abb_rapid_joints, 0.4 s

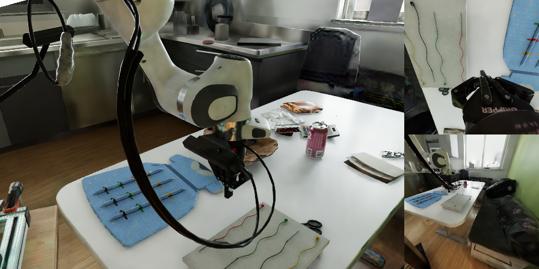R joints -17 27 24 -122 -18 149 -3, 569 69 93, 1 0 -100, -37 93 0, 1. Camera 277 -510 572, 32 84 -44, 93 -36 0
MoveAbsJ [-17.2,27.2,23.6,-122.5,-17.6,149.1,-3.4], vmax, fine, tool0;
g_MoveTo 0.9;

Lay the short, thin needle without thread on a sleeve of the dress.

MoveAbsJ [-9.7,31.2,23.4,-115.8,-18.2,145.1,3.7], vmax, fine, tool0;
g_MoveTo 0.2;
